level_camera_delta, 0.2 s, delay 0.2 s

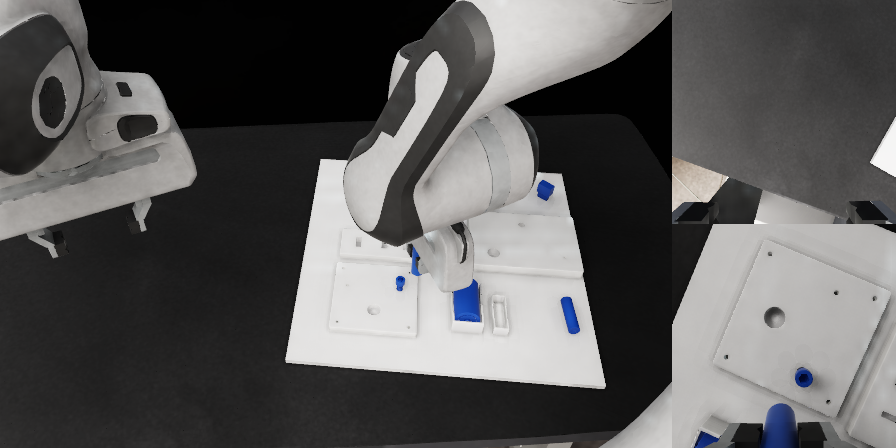R 102 620 557, 3 100 -4, -32 4 95, 15. L -225 454 438, 1 100 0, 91 0 41, 58. Camera 710, 0 71 70, 100 0 0

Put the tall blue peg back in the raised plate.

R555497524491514500485 L500500500500500500499
